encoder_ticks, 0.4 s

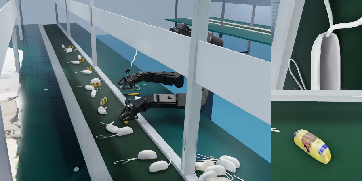R joints 3 5 -1 -106 -5 1 33, 447 -230 115, 94 1 -35, 1 -100 0, 99. L joints 26 -21 -29 76 -32 -21 -28, 583 197 63, 87 -6 -49, -49 -29 -82, 30. Camera 1038 1681 808, -33 -88 -34, -94 35 0
2086,2101,2031,847,1992,2058,2420,99,2338,1809,1716,2911,1680,1812,1732,30

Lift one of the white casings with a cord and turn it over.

2086,2101,2031,847,1992,2058,2420,99,2342,1808,1714,2906,1678,1810,1726,29
